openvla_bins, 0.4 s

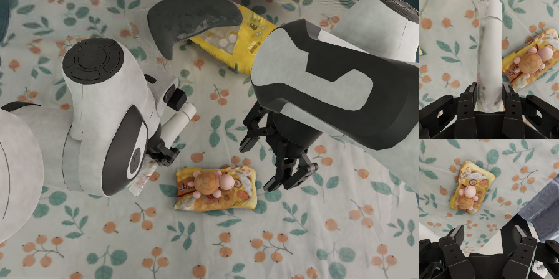R 80 42 734, -40 58 71, 47 79 -38, 68. L -103 24 810, 8 35 93, 84 48 -25, 34. Camera 870, 0 -43 -90

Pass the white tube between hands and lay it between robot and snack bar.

128 128 128 128 128 128 204 157 157 115 128 145 164 51
